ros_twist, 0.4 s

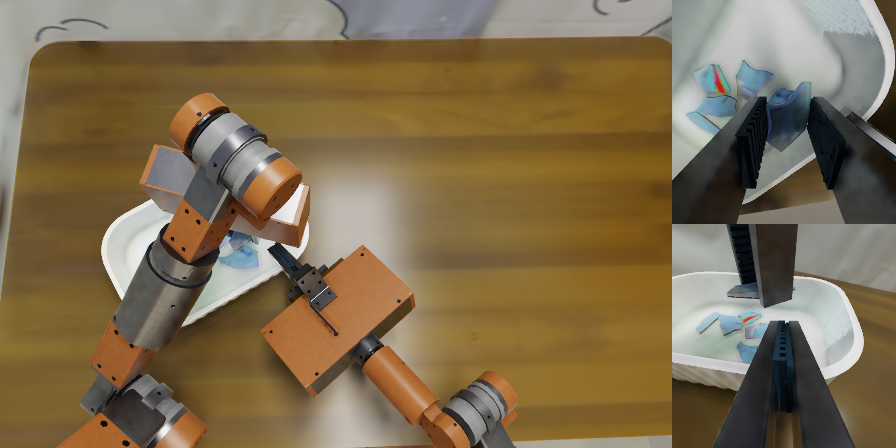R 411 96 75, 74 59 -32, 62 -78 -1, 0. L 441 140 97, 0 1 -100, -29 -96 -1, 26. Camera 254 55 768, 27 -4 -96, -4 -100 3

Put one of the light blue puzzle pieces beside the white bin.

right_twist: {linear: {x: 0.000, y: 0.000, z: 0.000}, angular: {x: 0.00, y: 0.00, z: 0.00}}
right_gripper: {position: 0.000}
left_twist: {linear: {x: 0.118, y: -0.197, z: 0.009}, angular: {x: -0.01, y: 0.01, z: -0.39}}
left_gripper: {position: 0.020}
